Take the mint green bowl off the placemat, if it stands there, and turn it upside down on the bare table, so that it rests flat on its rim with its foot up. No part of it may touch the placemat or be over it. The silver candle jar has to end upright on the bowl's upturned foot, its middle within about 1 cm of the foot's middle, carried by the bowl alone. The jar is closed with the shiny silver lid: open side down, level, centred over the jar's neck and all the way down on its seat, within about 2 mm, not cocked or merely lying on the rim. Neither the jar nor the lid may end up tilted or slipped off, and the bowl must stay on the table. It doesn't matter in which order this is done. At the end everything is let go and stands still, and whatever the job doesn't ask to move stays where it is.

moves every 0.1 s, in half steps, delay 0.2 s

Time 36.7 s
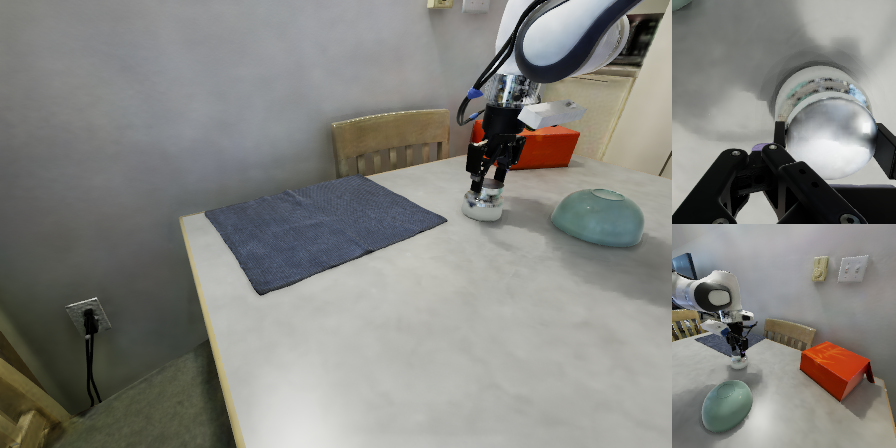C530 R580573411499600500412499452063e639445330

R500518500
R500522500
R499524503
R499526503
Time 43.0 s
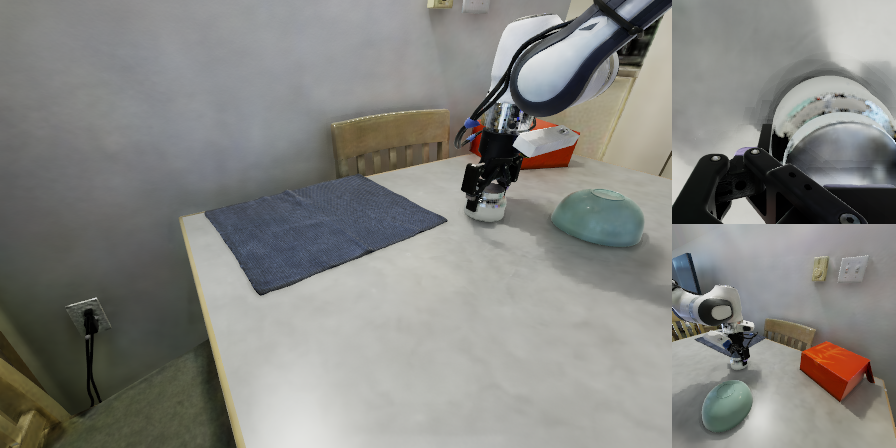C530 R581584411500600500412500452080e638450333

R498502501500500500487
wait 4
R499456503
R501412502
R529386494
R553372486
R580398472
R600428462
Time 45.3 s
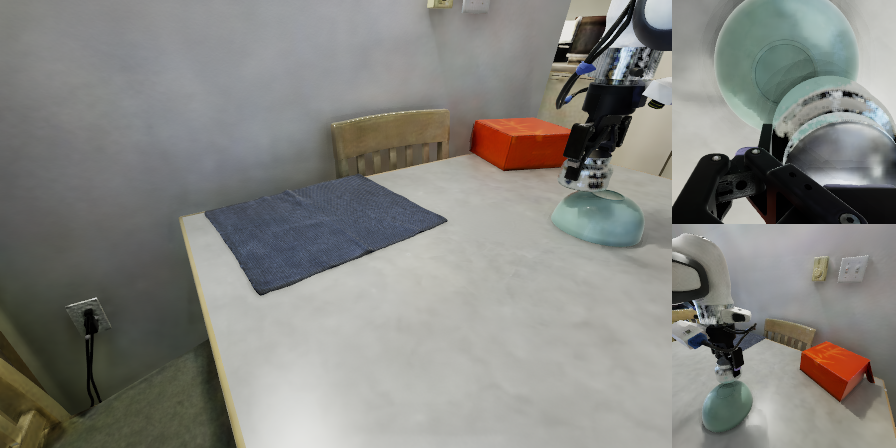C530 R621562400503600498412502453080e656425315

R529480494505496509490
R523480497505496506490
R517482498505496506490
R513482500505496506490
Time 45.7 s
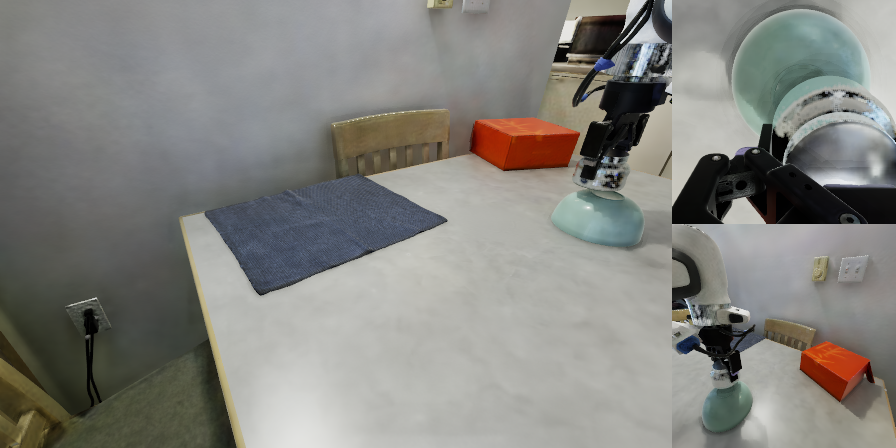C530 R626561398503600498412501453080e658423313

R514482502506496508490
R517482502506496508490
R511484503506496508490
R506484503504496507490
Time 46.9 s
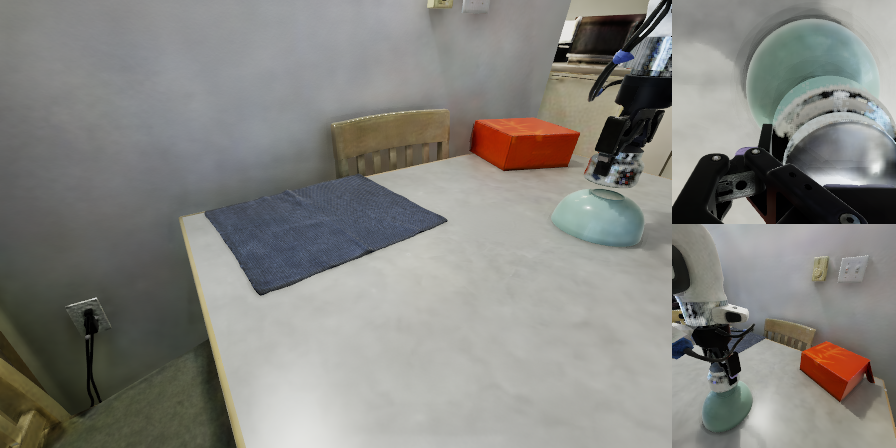C530 R630559398501600500412500452080e660421310

hold
hold
hold
hold
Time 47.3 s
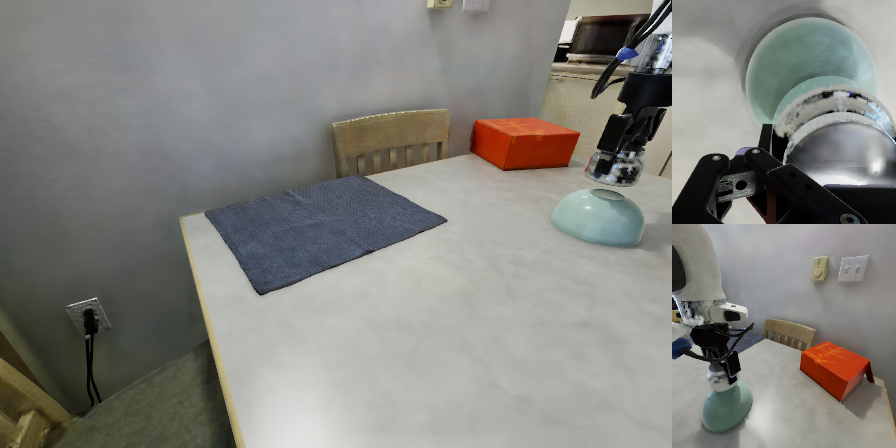C530 R630558397500600500413500451080e661421309

hold
R507514496
R512522494
R517528489
R512532494
R508532498
R503530501
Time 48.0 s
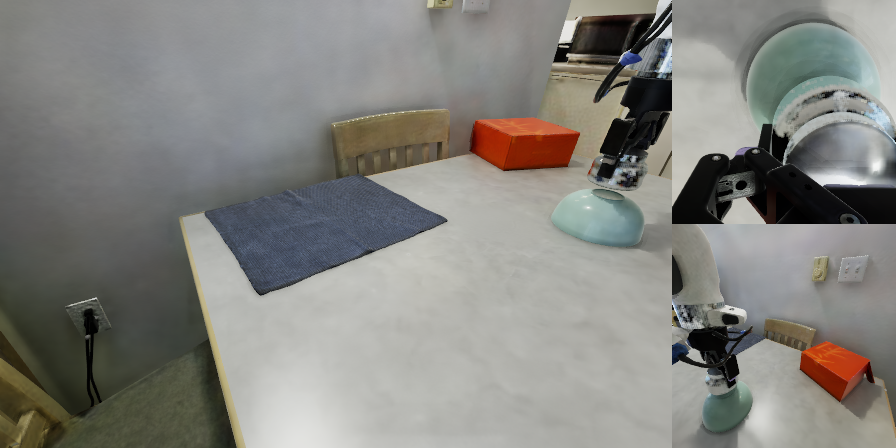C530 R632560396499600500413500452080e661421309

R502526504
R502526504
R502526504
R504526503
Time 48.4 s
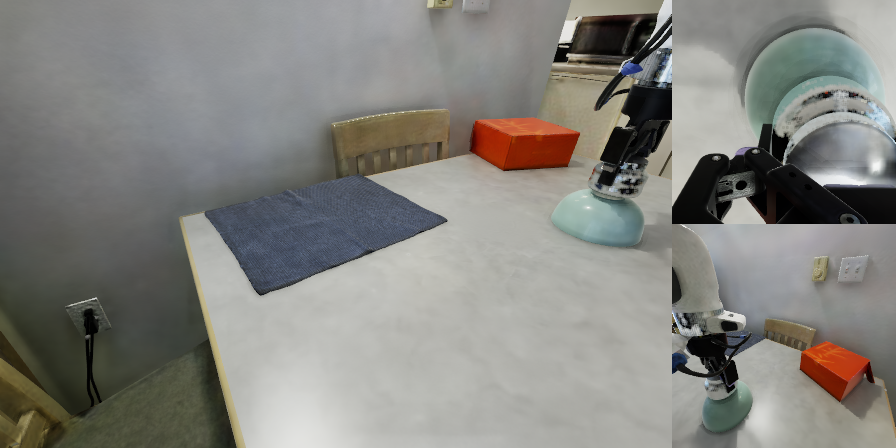C530 R632563395499600500412499452080e661422310

R504522503
R505516504
R505512504
R504508507
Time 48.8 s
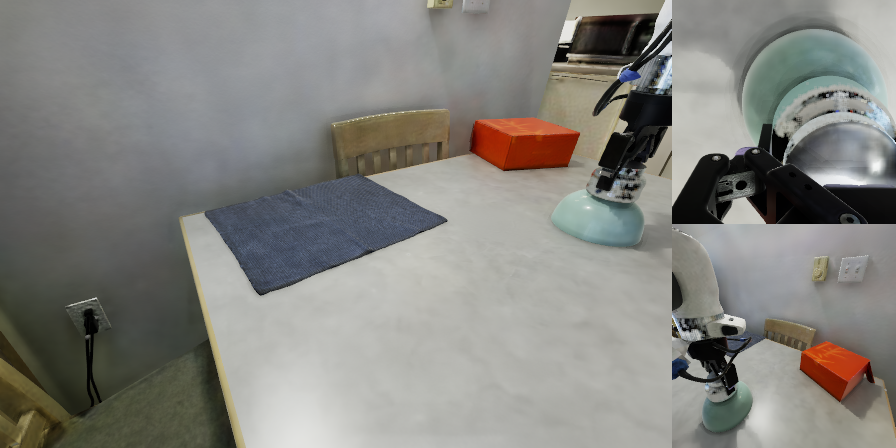C530 R632565395499600500412499452080e661422312

R504508507
R505508504
R505508504
R503508505
R503508505
R502508504
R502508504
R501508502
R501508502
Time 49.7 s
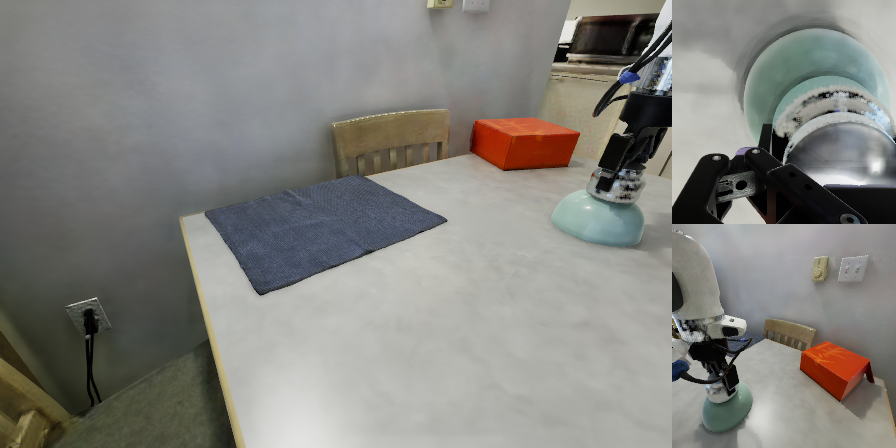C530 R632566395499600501412499452080e661423312

R500508500
R500508500
R500508500
R500506500
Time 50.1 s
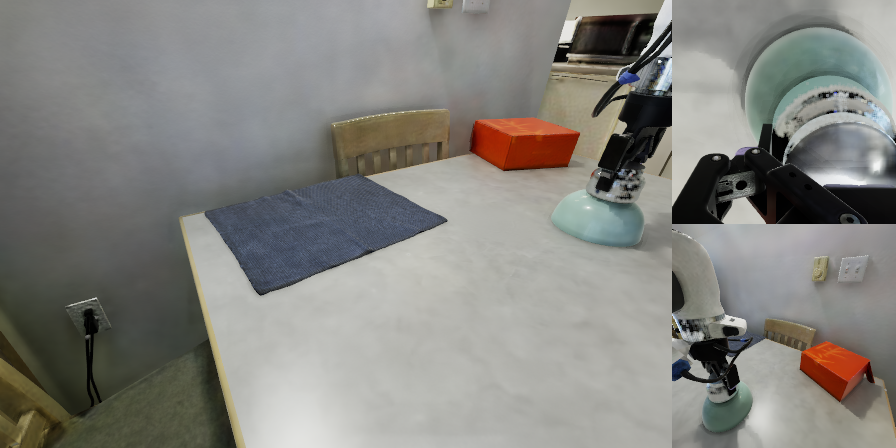C530 R632566396499600501413500451080e661423312

R500506500
R500506500
R500504500497502499514
R499500503497502499509
R499490503497502499509
R498474501
R496442497
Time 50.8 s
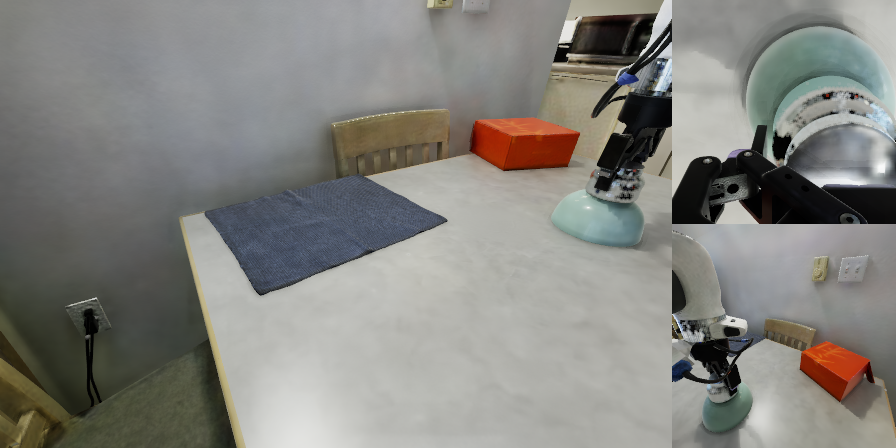C530 R633566396500600501413500451087e660423313

R496414493
R496374488
R496342484
R496368479
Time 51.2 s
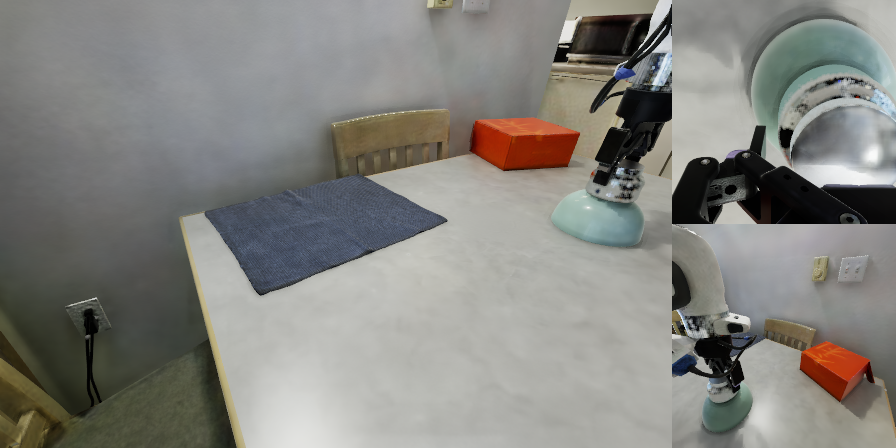C530 R633563398500600501413500451088e661422312

R495406473
R492450468
R491476469495500503500
R491486469495500503500
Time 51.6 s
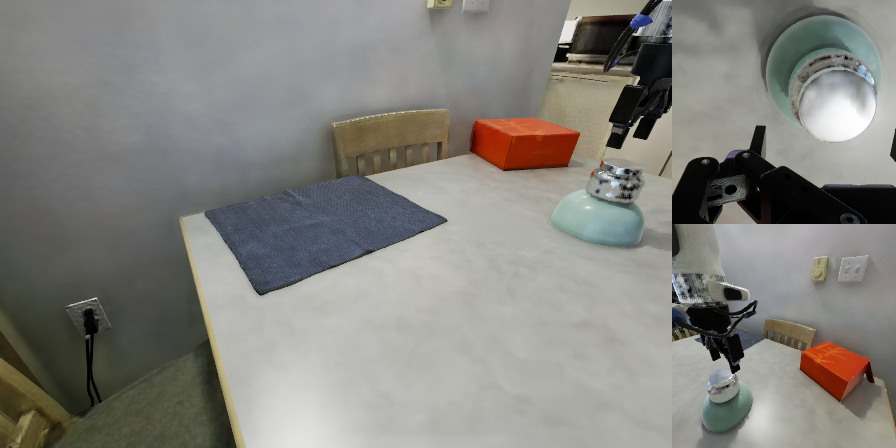C530 R633548400501600502413502451088e662418303

R491486469496500505500
R491486473
R496484479
R501486488
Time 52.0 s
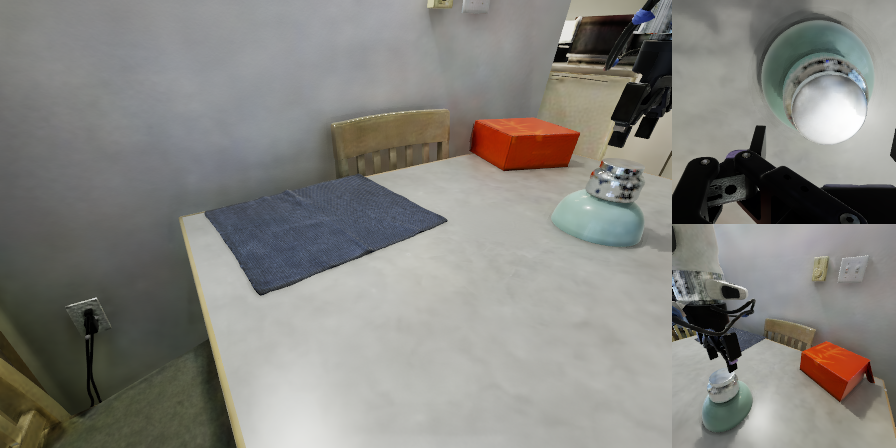C530 R633547399501600501413501451088e662418302

R503492494
R504498498
R503502501
R502504504
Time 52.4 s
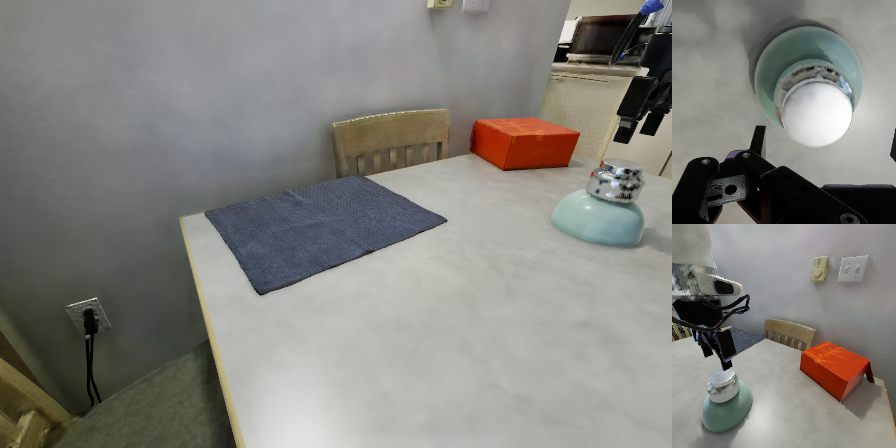C530 R632544396500600500413500451088e663416299

R501504506
R501504506
R498504505
R498504505
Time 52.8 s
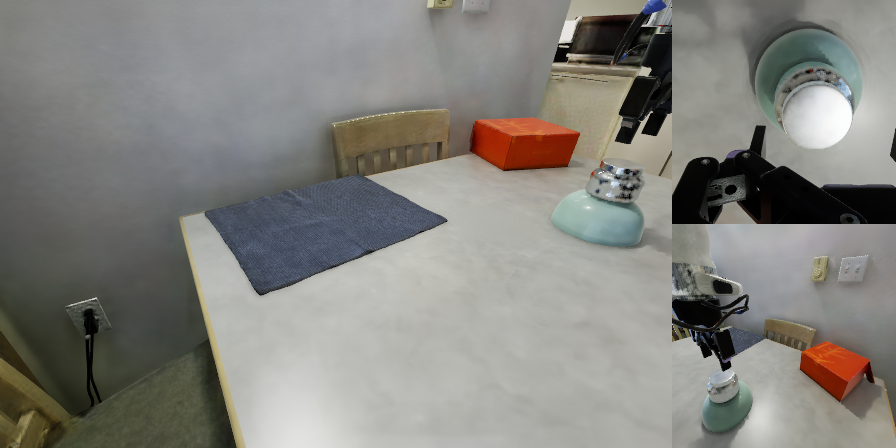C530 R633544395500600500413500451088e663416299

R497504506
R498504505
R498504505
R498502505
R498502505
R497500508
R497500508
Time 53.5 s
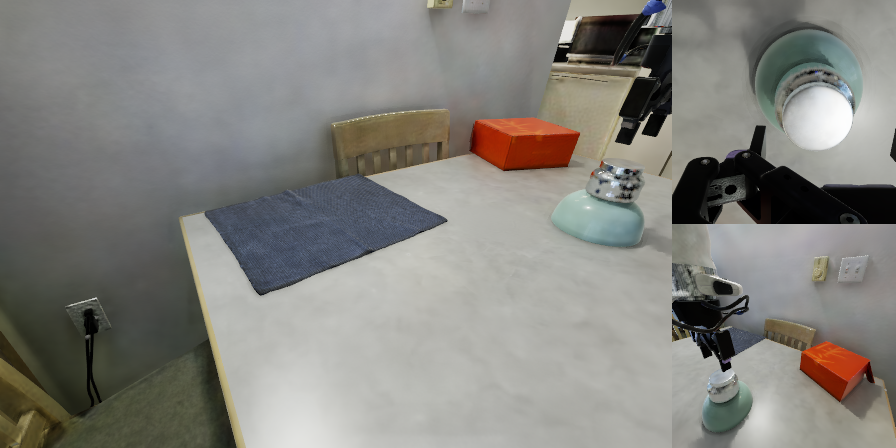C530 R633545395500600500413500451088e663416299

R498500505
R500500504
hold
hold
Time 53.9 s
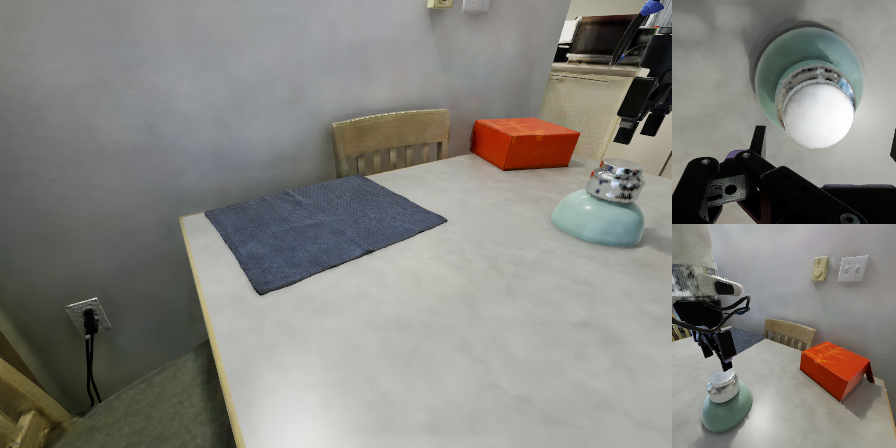C530 R632545396500600500413500451088e663416299

hold
hold
